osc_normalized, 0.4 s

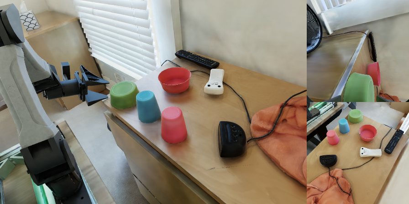R 219 294 40, 96 -1 -29, 28 -23 93, 67. Camera 97 -365 460, 33 71 -63, 84 -53 -16

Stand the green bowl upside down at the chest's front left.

[-0.002, 0.006, -0.002, 0.001, 0.004, 0.001, -0.84]
